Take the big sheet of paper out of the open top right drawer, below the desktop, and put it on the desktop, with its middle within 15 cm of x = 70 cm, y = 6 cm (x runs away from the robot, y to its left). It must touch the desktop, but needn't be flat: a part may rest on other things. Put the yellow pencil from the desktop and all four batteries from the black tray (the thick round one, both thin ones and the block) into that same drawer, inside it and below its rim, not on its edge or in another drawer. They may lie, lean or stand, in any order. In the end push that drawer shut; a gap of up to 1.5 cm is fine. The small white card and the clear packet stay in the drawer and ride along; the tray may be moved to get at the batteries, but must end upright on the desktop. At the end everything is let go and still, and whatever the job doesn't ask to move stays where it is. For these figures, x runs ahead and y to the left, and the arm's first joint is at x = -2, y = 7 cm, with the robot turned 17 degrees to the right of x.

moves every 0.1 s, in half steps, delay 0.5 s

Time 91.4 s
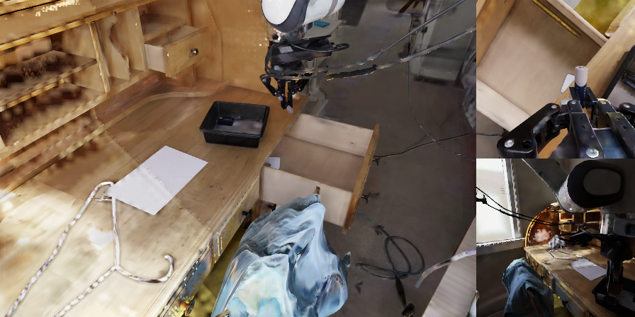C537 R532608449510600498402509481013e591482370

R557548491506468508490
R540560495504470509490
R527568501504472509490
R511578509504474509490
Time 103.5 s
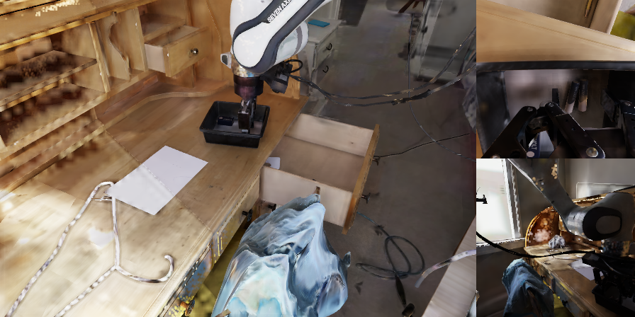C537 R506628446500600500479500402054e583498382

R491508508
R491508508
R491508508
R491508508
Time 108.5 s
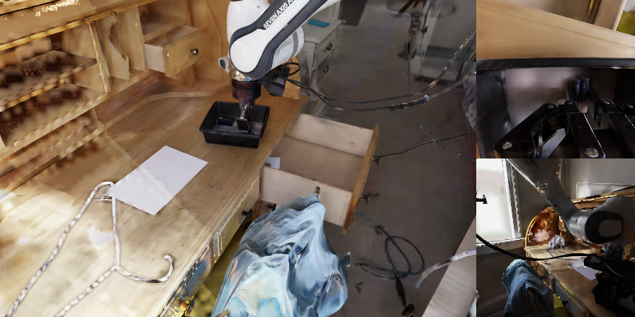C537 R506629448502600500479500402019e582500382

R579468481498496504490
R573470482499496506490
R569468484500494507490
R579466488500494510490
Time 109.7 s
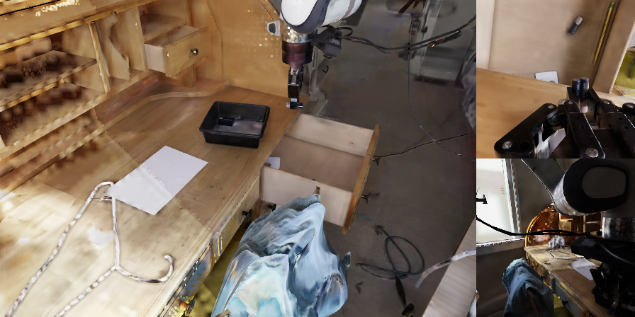C537 R537610452505600499476500403019e599480376

R543512495501496509490
R532524498502496511490
R520538501502496511490
R518556502501496509490
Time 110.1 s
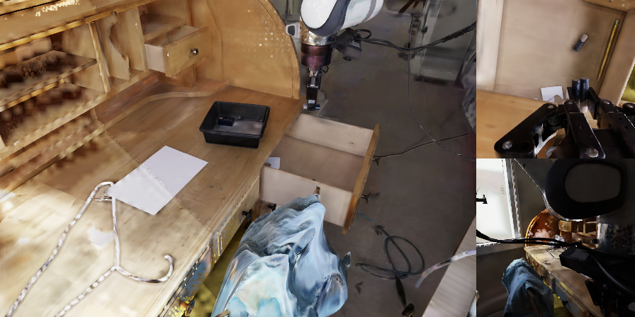C537 R550612453504600499476500403019e603478375

R511546505501496509490
R503556508501496509490
R496562512503496508490
R493572512503496508490
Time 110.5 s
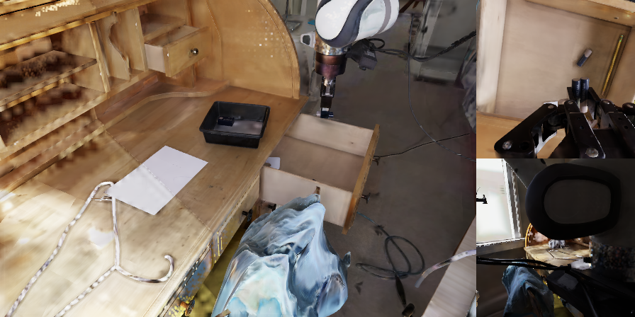C537 R559618452504600499476500403019e605478376

R491554511503496508490
R490560514503496508490
R489562519503496508490
R487572523503498508490
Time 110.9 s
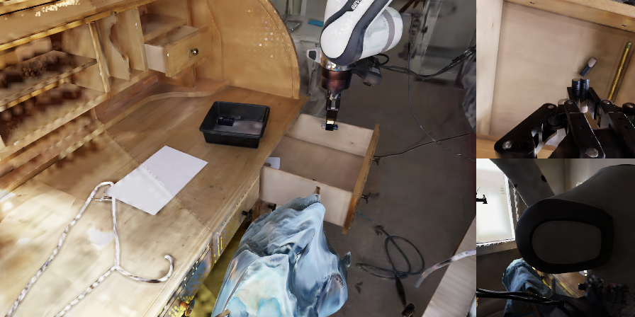C537 R564627452504600499476500403019e604481379

R485556525503498508490
R484562526503498508490
R484562526503496508490
R481564525503496508490
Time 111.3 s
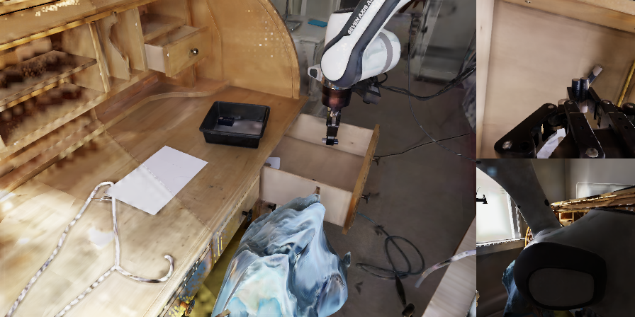C537 R566640451504600499476500403019e601487386

R480552523503498508490
R477544523503498508490
R477534523503498508490
R477526523504498509490
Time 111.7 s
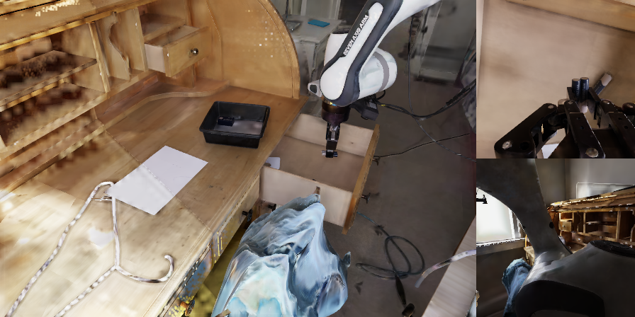C537 R567651451504600499476500403019e598494391

R476520521504498509490
R477514520503498508490
R475510520503498508490
R475508520503498508490
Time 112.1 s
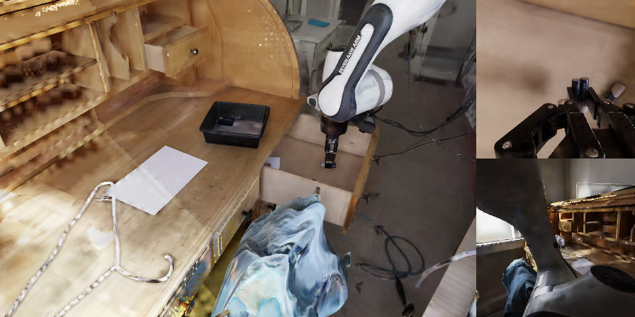C537 R568661451504600498476499403019e596502395

R475508520503498508490
R476508518503498508490
R476504518504498509490
R475496517504498509490
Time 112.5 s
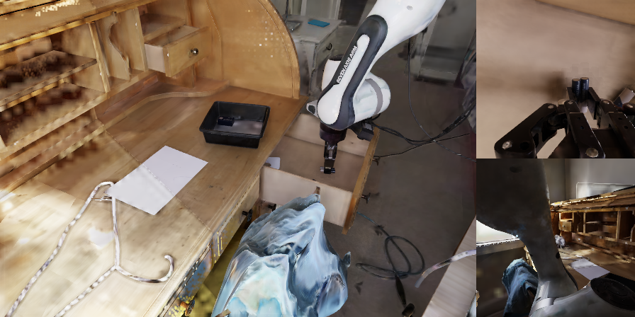C537 R568666452504600499476500403019e595506397

R475492517503498508490
R475488517503498508490
R475486517503498508490
R475486517503498508490
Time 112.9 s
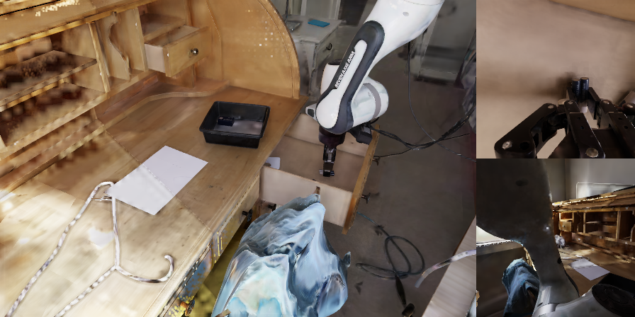C537 R568669452504600498476499403019e594508398

R480488513502498506490
R488490508
R495492503
R500496500
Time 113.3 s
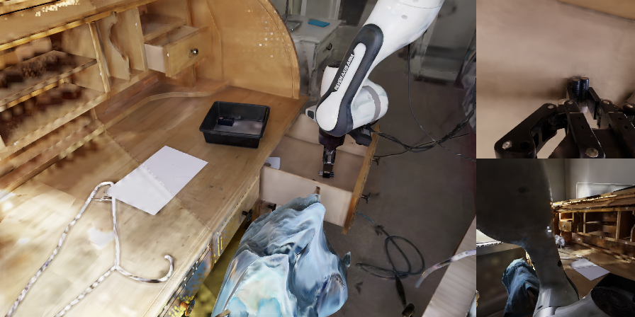C537 R568670452504600499476500403019e594509399

R501496497
R501496497
R501496497
R501496497
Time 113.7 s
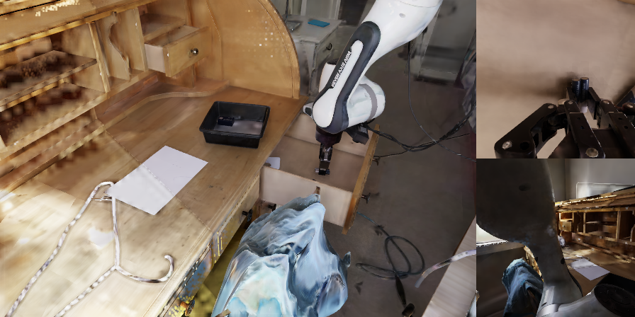C537 R565669454501600500476500403019e594509399

R501496497
R501496497
R501496497
R502498496
R502498496
R502498496
R502498496
R502498496
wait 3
R500500500500500500515
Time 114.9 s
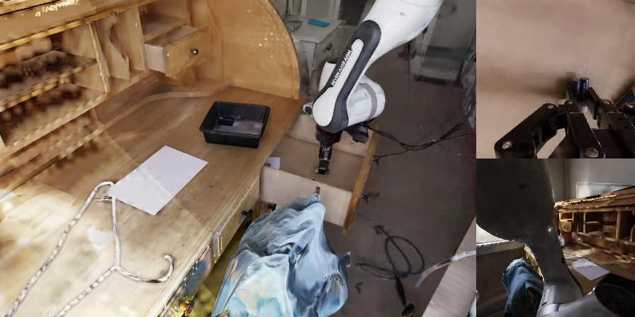C537 R565668455500600500477500403019e595509399

R500502500500500500515
R500502500500500500515
R500502500500500500507
hold
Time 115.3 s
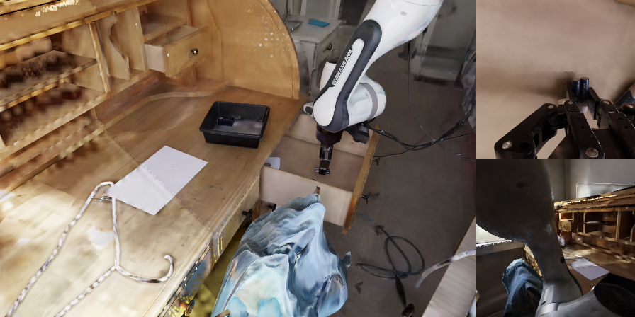C537 R565668454500600500477500403019e595509399

hold
hold
hold
hold
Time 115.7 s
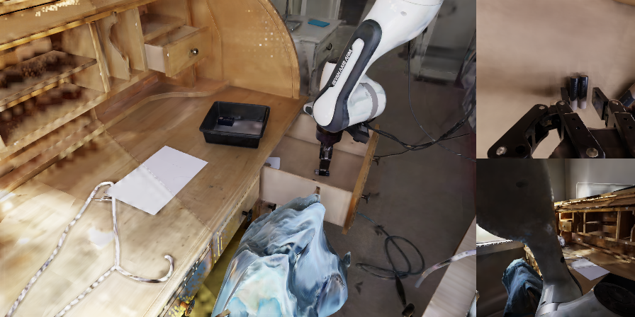C537 R565668454500600500477500403034e595508399

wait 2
R498482501
R496462501503500501500
R492414498
R489372495506500501500
R489342488507500500500
R492324481
R496320476505502497500
R499322477505504497500
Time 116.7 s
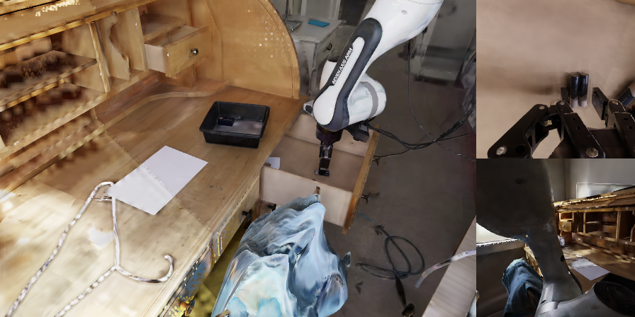C537 R565666455500600501477501403034e595506398

R487330477507504496500
R475338481508504497500
R443360488509504496500
R419380495509504496500
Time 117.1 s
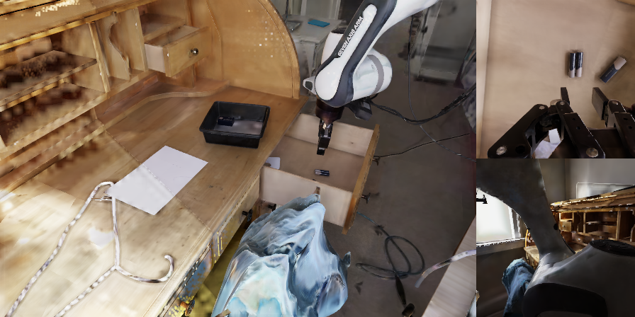C537 R561646456498600505478504403034e598493390

R409420501508504494500
R406454511507504496500
R411478522507506496500
R436494527506506494500
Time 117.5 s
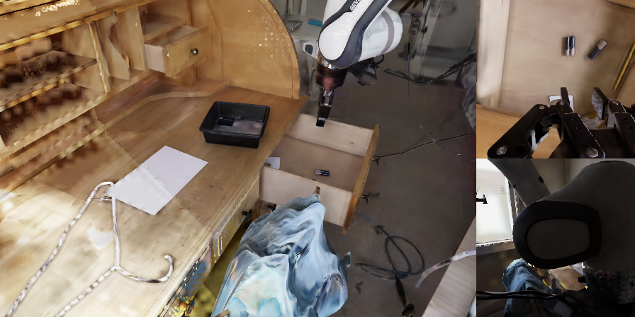C537 R556621455497600509478508403034e603479376

R432504532506504494508
R424510534507504493508
R413512535507504493505
R425512532504504492500
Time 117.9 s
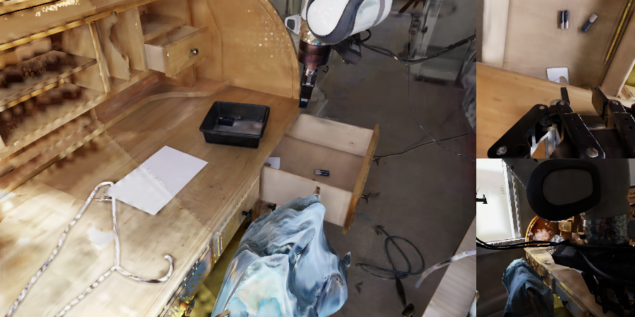C537 R543608452495599512478511403034e604475369

R420512532506504494506
R418512536507506493506
R409510537507506493500
R423510533507504493500
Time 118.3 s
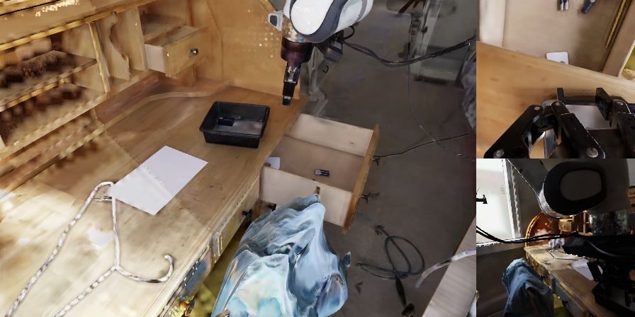C537 R531606453495599515477513404042e599477370

R420512535507504493500
R417512537508504494500
R412512538510506493500
R423512536508506494500
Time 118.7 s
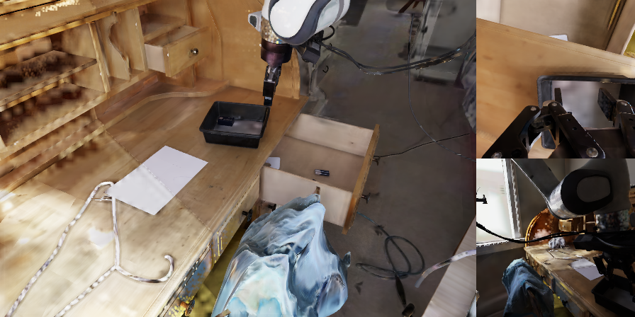C537 R519606454495599516477514404048e593481372

R437524535507504493500
R453532537507504493500
R465538538507504493500
R471536536507506493500
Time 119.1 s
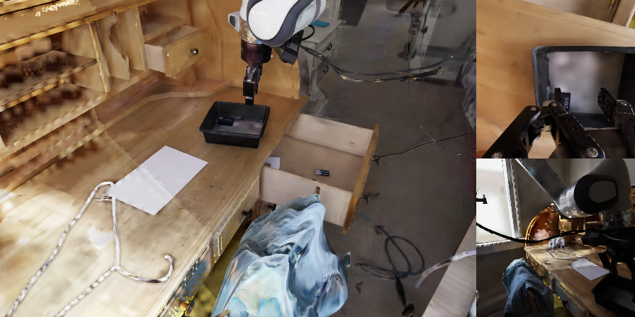C537 R507606456494598518477516404048e588487374

R475532531507506493500
R479526529507504493500
R481522525507504493500
R482520524506504494500
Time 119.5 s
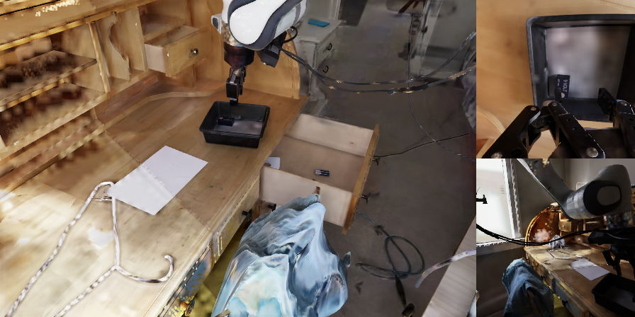C537 R498608457494598519477517404048e582492375

R482520524506504494500
R485518525506504494500
R490514521506504494500
R493512519504504492500
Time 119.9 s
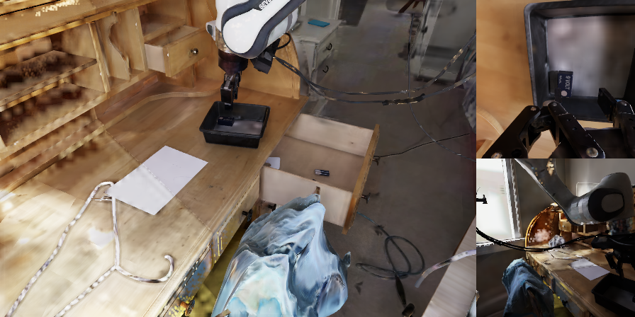C537 R495612459494598520477518404048e579497377

R495508518504506492500
R497506517506506494500
R497506517506504494500
R497508514504504495500
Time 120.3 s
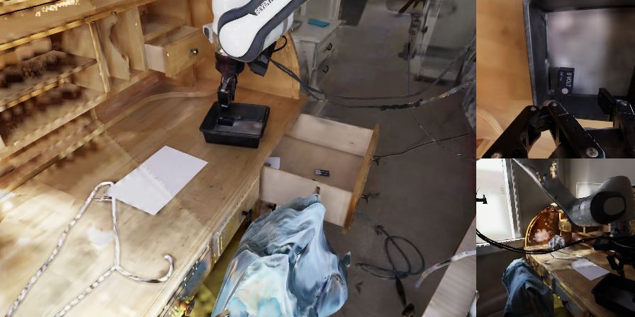C537 R493614460494598520477518404048e578499378

R498506508
R499504506
hold
hold
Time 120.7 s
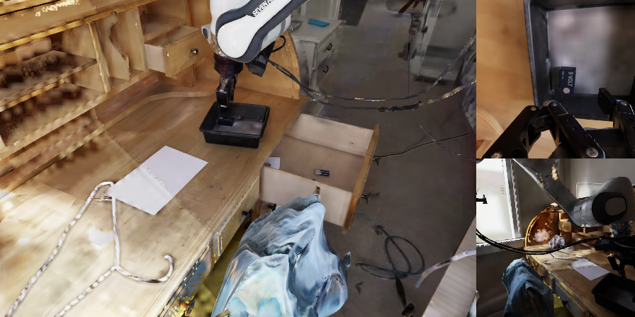C537 R492614461495598521476519405048e577500378

hold
hold
hold
hold
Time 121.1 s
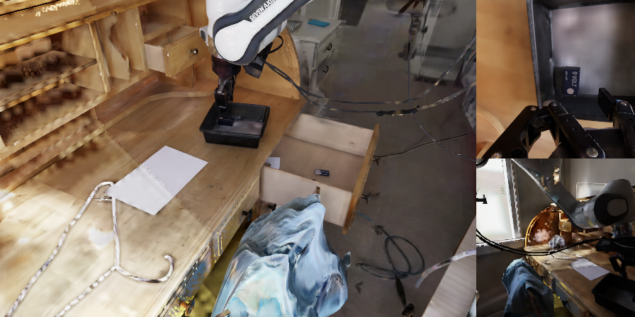C537 R492616462498597522475521405048e576502379

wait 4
R502506499
R503514501
R501534504
R501550509
R500548510
R494548516
R489542519
R486534522503500505500
R486532522503500505500
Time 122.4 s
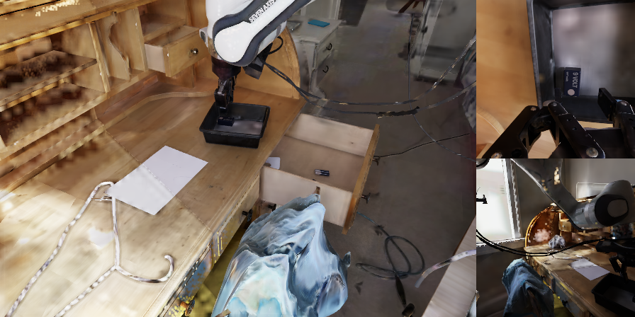C537 R492617462498598522475521405048e576503379

R486528522503500505500
R485526520503500505500
R485524520502500506500
R485526520502500506500
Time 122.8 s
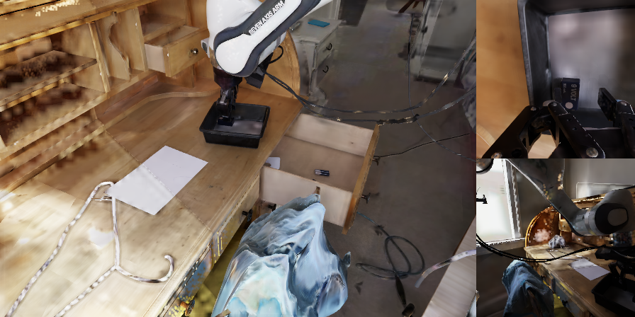C537 R494623462500598521475520405048e575506380

R487526521502500506500
R486520519502500506500
R487516516502500506500
R486510515502500506500
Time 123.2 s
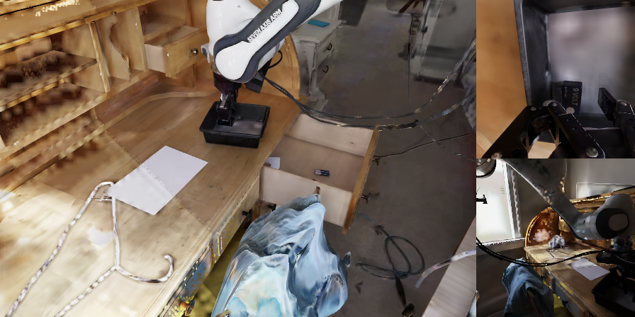C537 R493626463500598521476521405048e573509381

R486508515502500506500
R487508513502500506500
R487508513502500506500
R491508511
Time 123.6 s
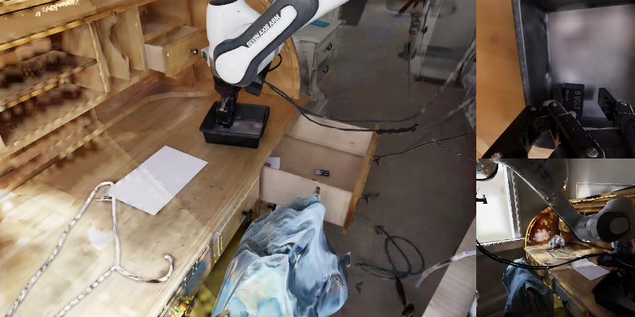C537 R493629464500598521475521405048e573510381

R493506507
R494504502
R496500498
R497498495
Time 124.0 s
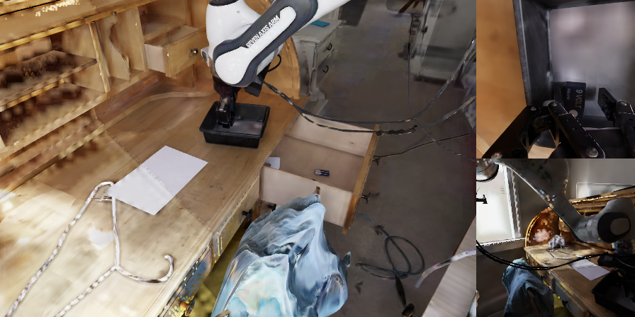C537 R493629465500598522475521405048e573511382

R499500496
hold
hold
hold
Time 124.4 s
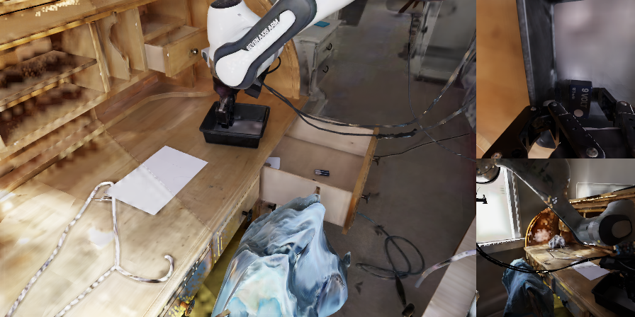C537 R492630466498597523475521406048e573513382

R502500499500500500460
R502500499500500500460
R501500497500500500460
R501500497500500500465
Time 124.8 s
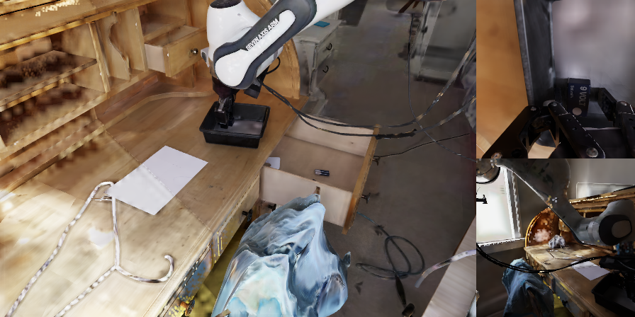C537 R492630466498597522475521406048e573513382

R501500497500500500471
R501500497500500500471
R501500497500500500471
hold
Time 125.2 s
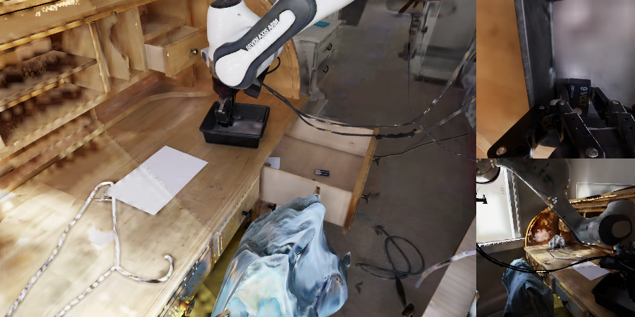C537 R492630466498597522475521406031e573513382

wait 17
R505480497
R504460492
R505414482
R506370477
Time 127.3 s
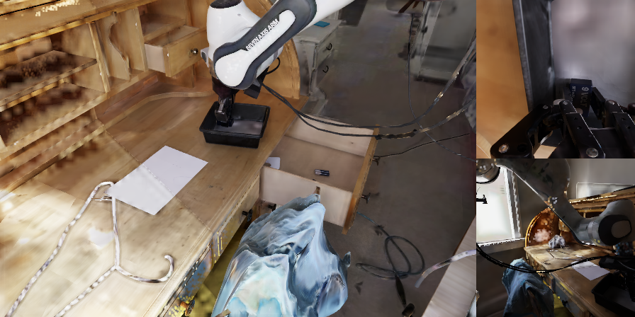C537 R491630465497597522475521406028e573512382

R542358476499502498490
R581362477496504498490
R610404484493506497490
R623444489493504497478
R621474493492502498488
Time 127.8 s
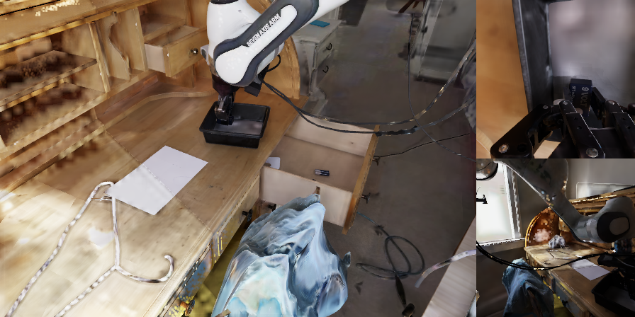C537 R491626464497597523475521406028e574508381

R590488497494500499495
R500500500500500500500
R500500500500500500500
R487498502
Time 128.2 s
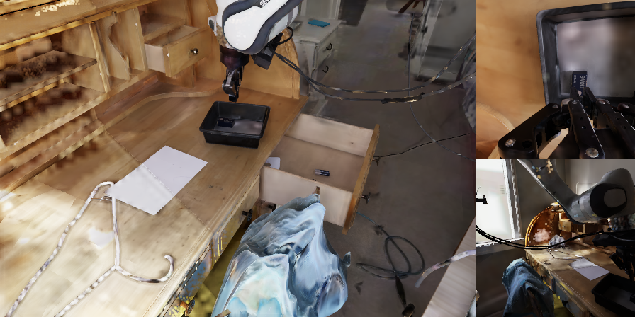C537 R499609462497597522472521406008e580495376

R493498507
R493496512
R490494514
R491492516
